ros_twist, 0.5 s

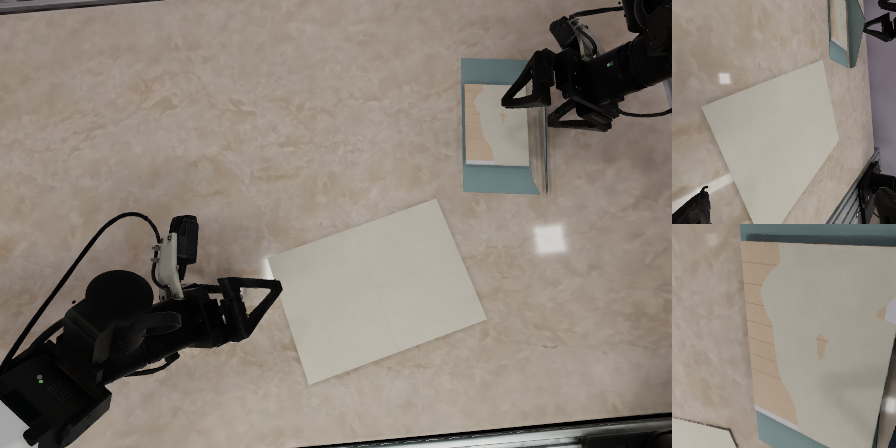R 467 -293 76, 6 57 -82, -11 -82 -57, 94. L 245 103 107, 35 -74 -57, -10 -63 77, 93. Camera 156 -6 752, 25 0 -97, -9 -100 -2

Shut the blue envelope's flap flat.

right_twist: {linear: {x: 0.003, y: 0.021, z: -0.028}, angular: {x: 0.00, y: 0.00, z: 0.00}}
right_gripper: {position: 0.095}
left_twist: {linear: {x: 0.000, y: 0.000, z: 0.000}, angular: {x: 0.00, y: 0.00, z: 0.00}}
left_gripper: {position: 0.093}
